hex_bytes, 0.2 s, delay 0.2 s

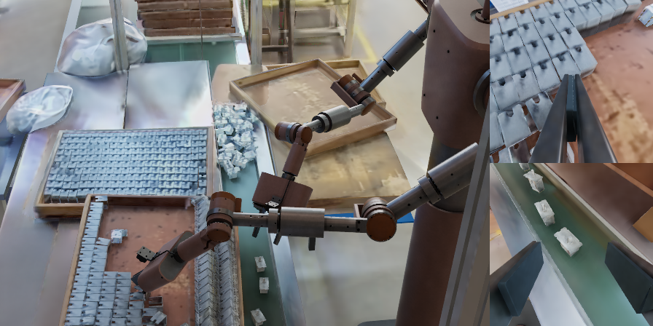R 57 1253 1389, -36 67 -65, -88 0 48, 56. L -244 1166 1146, -66 71 25, 39 4 92, 0. Camera 1312, 0 59 81, 100 0 0

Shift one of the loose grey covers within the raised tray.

7FB8067FF80080080048F800800800800800800FFF
